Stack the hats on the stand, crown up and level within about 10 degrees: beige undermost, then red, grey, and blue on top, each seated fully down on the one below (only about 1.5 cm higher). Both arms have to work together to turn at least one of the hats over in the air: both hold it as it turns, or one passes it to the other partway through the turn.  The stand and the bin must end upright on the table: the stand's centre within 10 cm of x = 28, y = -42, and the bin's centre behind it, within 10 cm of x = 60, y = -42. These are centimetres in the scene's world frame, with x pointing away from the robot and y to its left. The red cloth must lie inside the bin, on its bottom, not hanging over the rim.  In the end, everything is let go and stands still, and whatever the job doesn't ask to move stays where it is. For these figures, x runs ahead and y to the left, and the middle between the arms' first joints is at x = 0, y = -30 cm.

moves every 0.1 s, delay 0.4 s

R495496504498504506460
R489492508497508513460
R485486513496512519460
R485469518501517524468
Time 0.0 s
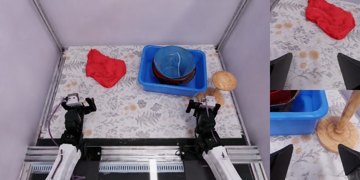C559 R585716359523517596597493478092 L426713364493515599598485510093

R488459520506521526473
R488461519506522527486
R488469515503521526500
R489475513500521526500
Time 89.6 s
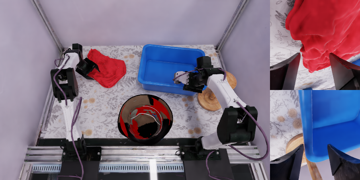C559 R578711382483591539514463592050 L431738421523594525559466573060

R500519492495502499500 L505510496
R501519492495502499500 L505509496
R501518492494502499500 L505509496
R501517491494502499500 L504508496
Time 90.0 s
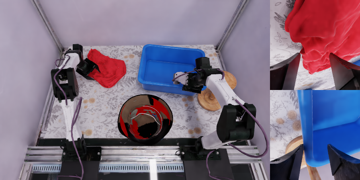C559 R578714383483591538514464592050 L431739422523594525559466573060

R501516492495502499500 L502506497
R501512493496502499500 L499503499
R501505497 L497501500
L498499500
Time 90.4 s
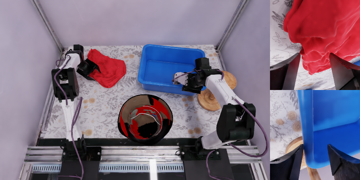C559 R577715383483591538514464592050 L433740421523594524559467573060

L498499500
R500498501
R500498501
R500498501
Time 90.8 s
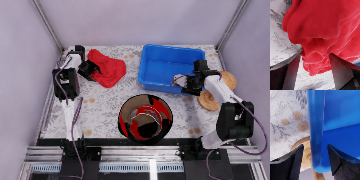C559 R578719381485593534515468594050 L433741420522595523560468573060

R500498501
R500498501
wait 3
R500499501500499500460 L501499500500500500460
R500499501500499500460 L501499500500500500460
R500499501500499500462 L500499500500500500460
R499499501500499500482 L500499500500500500478
R500499501500499500482 L500499500500500500481
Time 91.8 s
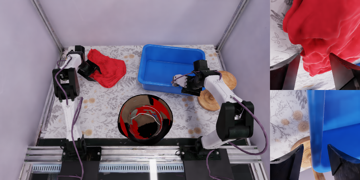C559 R578719381485593534515468593045 L433741420522595523560468573055

R500499501500499500482 L500499500501500500490
L500499500501500500492
L500499500501500500492
L500499500501500500492
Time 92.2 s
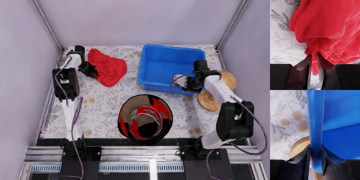C559 R578719381485593534515468593020 L433741420522595523560468574010

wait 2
L500498501
L500497500
L500482499505498497492
L499467498511496494492
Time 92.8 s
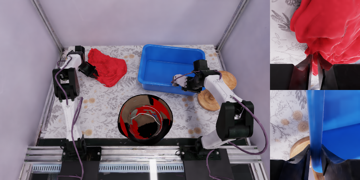C559 R578719381485593534515468594020 L433742420522595523560468574009

R489499500501499503490 L502453500516494491492
R480499500501498505490 L505440507521492489492
R479499500501498506490 L504444517521493490492
R471499500502497508490 L506442522523493489492
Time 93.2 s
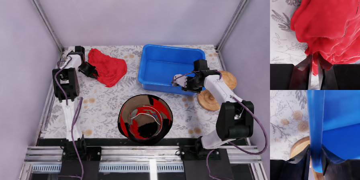C559 R578719381485593534515468594020 L433742419522594525559467574009

R466499501502497510490 L508443522523492488492
R469499501503498510490 L506454518519493489492
R466498502503498511490 L507445518521493489492
R465498502503498512490 L507437522523493489492
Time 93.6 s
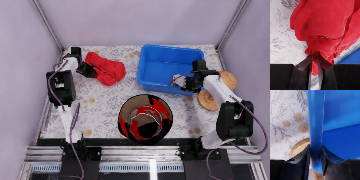C559 R576719381484593533514469594020 L434731417526589537552455572009

R467498503504499512490 L507440519522494490492
R466498504504499513490 L508434520523494490492
R465498504505499513490 L509431520523495490492
R465498505505499513490 L511429519523495490492
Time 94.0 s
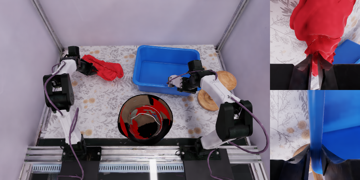C559 R570719380480592532512470594020 L436723418528582550543443569009

R464498505505499514490 L512425518523496490492
R464498505505498514490 L513423517523496490492
R464498506505498514490 L514422516523496490492
R463498506505498514490 L516422514522497491492
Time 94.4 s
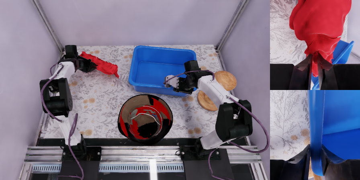C559 R564719379475591532512470595020 L437711421529572563534431564009

R462497506505498514490 L516422513522497491492
R462497506506498514490 L514421513522497492492
R469497506505499513490 L509434512519497494492
R470497507505499513490 L508430513520497494492
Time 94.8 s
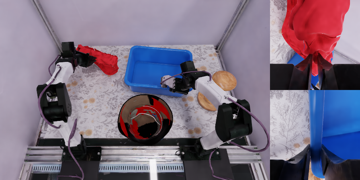C559 R557719379469590532512471595020 L438697423528561574524421556009

R469497507505499513490 L508425513521496495492
R466497507505499513490 L509418514523495495492
R470497506505499512490 L508423513522496496492
R475496506505499511490 L506428511521497497492
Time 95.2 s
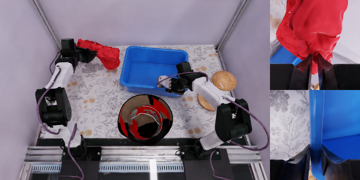C559 R551719379464588532512471595020 L442686424530553580517415550009

R481496506505500510490 L504431510520497497492
R484496506504500509490 L504432510520497497492
R485496506504500509490 L505430510520498497492
R486497505504500508490 L506429509521498498492
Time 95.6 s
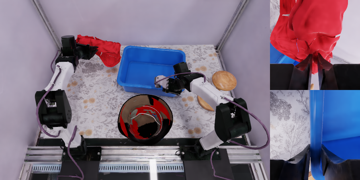C559 R546719379460586532512470595020 L444678426528547584512412545009

R487496505504500508490 L505430508521498498492
R490496504504500506490 L505434506520498498492
R493496503503500504490 L505436505519499498492
R496496503 L504437505519499498492
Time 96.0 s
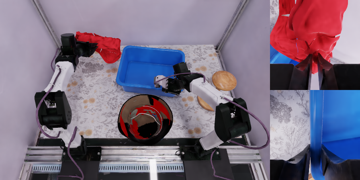C559 R544719379458585532513470595020 L444673427527543586508410542009

R499497502 L504437505519499499492
R501497502 L504437505519499499492
R502497502 L504439504518499499492
R502497502 L504442504518499499492
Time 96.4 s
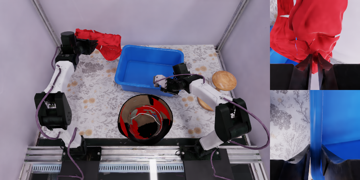C559 R541719380453581534515469594020 L445669428526539588506408539009

R502497501 L503445503517499499492
R502497501 L503447503517500500492
R502497501 L503448503516500500492
R502497501 L503448502516500500492
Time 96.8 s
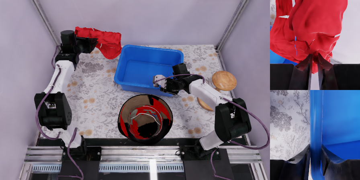C559 R541719380452581534515469594020 L445666428526537589505407537009

R502497501 L503453502515500500492
R502497501 L502467500511500500492
R502497501 L502478501507501500492
R502497501 L501492502503501500492
